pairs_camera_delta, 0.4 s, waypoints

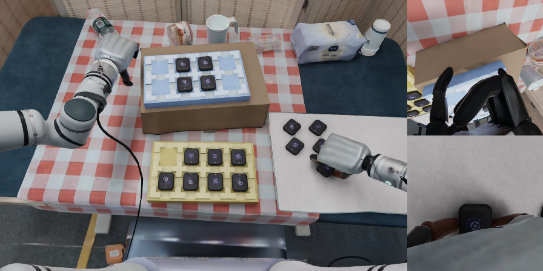R 343 87 775, -2 50 87, -73 -60 33, 40, tips -5 90 127, -14 123 156, -17 76 90, -33 82 79, -47 83 64. L -199 -182 771, 39 27 88, 10 -96 25, 75, tips 30 82 134, 44 144 144, 33 86 79, 49 84 69, 60 88 52. Camera 723, 2 -50 -87

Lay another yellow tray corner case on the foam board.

R: position x=-1 y=-4 z=-7 rotation rx=+0.0 ry=+0.0 rz=+0.0 grip=+14 thumb thumb_x=+0 thumb_y=-2 thumb_z=+3 index index_x=+0 index_y=+3 index_z=+0 | L: position x=+0 y=+0 z=+0 grip=-1 thumb thumb_x=+0 thumb_y=+0 thumb_z=+0 index index_x=+0 index_y=+0 index_z=+0
